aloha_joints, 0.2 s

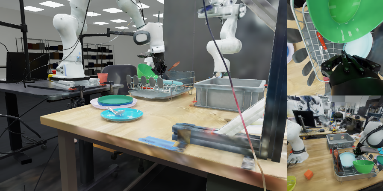R joints 14 29 10 -127 8 163 28, 516 250 114, 6 15 -99, 22 96 16, 2. Camera 1098 -900 237, -52 84 -18, 85 53 0
[0.249, 0.508, 0.177, -2.222, 0.137, 2.841, 0.484, 0.03]

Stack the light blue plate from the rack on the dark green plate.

[0.259, 0.509, 0.164, -2.224, 0.127, 2.878, 0.488, 0.00]
